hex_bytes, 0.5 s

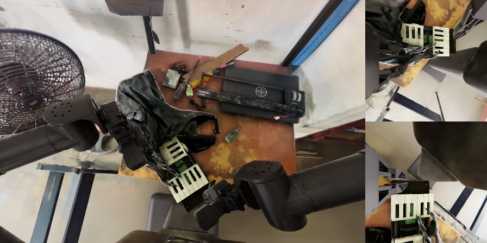R 97 686 -78, -26 95 -17, -53 1 85, 7. L -142 646 72, 16 94 -31, -87 -1 -49, 25. Camera 717, 0 95 31, 100 0 0

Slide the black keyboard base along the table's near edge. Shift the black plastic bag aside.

4A75EA6E78E17F75A2FFF7D67D07EF88C7F5656FFF
